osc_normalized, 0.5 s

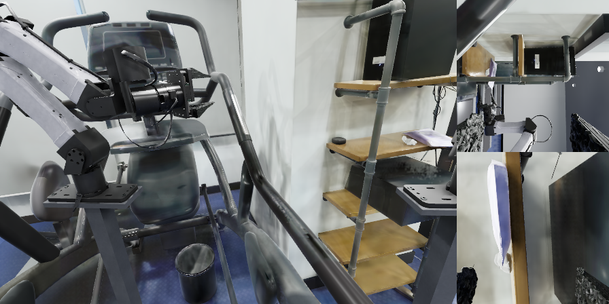R 407 -710 2, 97 -5 -23, -23 -1 -97, 72. L 141 124 303, 77 -64 2, -2 0 100, 64. Camera -415 -5 345, 93 15 -35, 13 -99 -7

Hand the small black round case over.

[-0.249, 0.801, 0.129, -0.554, 0.167, 0.241, -0.52, 0.000, 0.000, 0.000, 0.000, 0.000, 0.000, -0.37]
